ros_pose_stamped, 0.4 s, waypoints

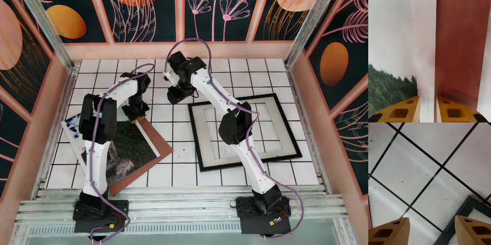R 438 13 111, 16 24 -96, 63 -77 -9, 40. L 389 205 16, -9 14 -99, 53 -83 -17, 12. Camera -165 1 948, 50 -1 -87, -2 -100 0
right_pose: {position: {x: 0.4381, y: 0.0130, z: 0.1106}, orientation: {x: -0.933, y: -0.328, z: -0.116, w: 0.089}}
right_gripper: {position: 0.0401}
left_pose: {position: {x: 0.3895, y: 0.2052, z: 0.0162}, orientation: {x: -0.957, y: -0.276, z: 0.024, w: 0.081}}
left_gripper: {position: 0.0117}

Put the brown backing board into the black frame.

right_pose: {position: {x: 0.4357, y: 0.0149, z: 0.1038}, orientation: {x: -0.933, y: -0.331, z: -0.108, w: 0.087}}
right_gripper: {position: 0.0395}
left_pose: {position: {x: 0.3708, y: 0.2303, z: 0.0151}, orientation: {x: -0.953, y: -0.284, z: 0.044, w: 0.098}}
left_gripper: {position: 0.0112}
